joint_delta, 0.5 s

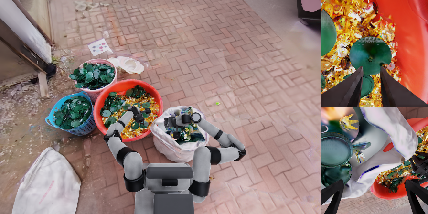R joints -28 56 -38 -132 -50 -40 -66, 378 -59 626, 24 30 -93, -6 95 29, 89. L joints -46 31 -57 -67 6 36 -66, 474 160 460, -20 -28 -94, -91 -30 28, 24. Camera -86 42 1755, 47 -3 -88, -5 -100 1

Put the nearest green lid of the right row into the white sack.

R701335510513683749768501 L500500500500500500500501
